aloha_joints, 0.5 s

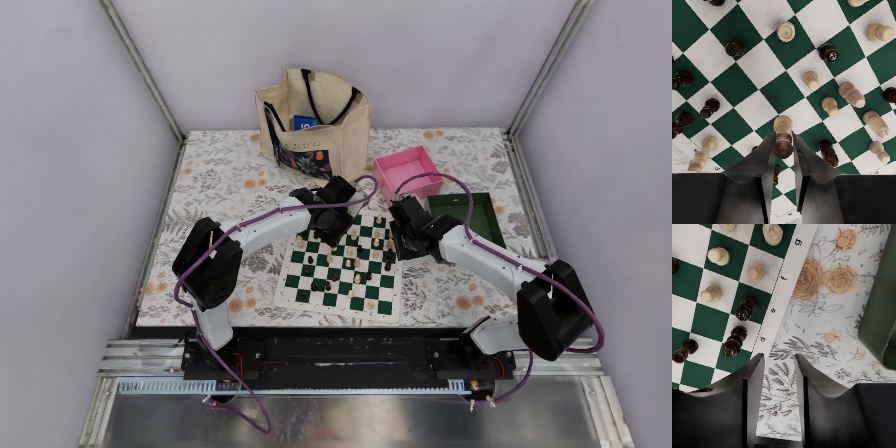R joints 35 79 50 -35 12 20, 252 -159 87, 47 7 -88, 21 -98 4, 27. L joints -44 105 78 -39 1 0, 288 29 85, 29 -28 -91, -69 -72 0, 15. Camera -175 6 964, 50 2 -86, 0 -100 -2
[-0.762, 1.839, 1.353, -0.676, 0.009, -0.004, 0.17, 0.607, 1.386, 0.873, -0.609, 0.212, 0.342, 0.31]

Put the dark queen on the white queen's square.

[-0.762, 1.891, 1.295, -0.521, 0.004, -0.002, 0.00, 0.608, 1.362, 0.857, -0.567, 0.176, 0.318, 0.32]
